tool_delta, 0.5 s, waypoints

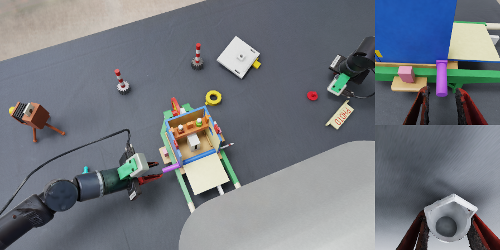R 534 764 530, 23 92 32, -80 -1 60, 30. L -82 679 172, 81 48 33, 37 0 -93, 24. Camera 783, 0 91 41, 100 0 0

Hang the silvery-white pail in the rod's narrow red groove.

R498502479499501500470 L500500500500500500501
